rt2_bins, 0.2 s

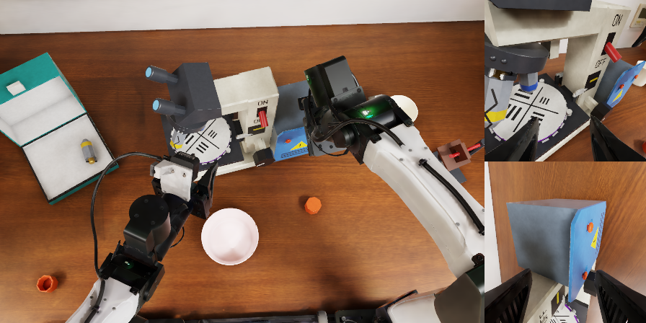R 373 -114 195, 47 8 -88, -86 -19 -47, 57. L 299 100 185, 86 -45 -25, -43 -89 14, 46. Camera 24 44 888, 37 -3 -93, -4 -100 1

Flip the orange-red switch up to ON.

0 124 131 129 134 107 128 95 122 151 131 130 124 111 128
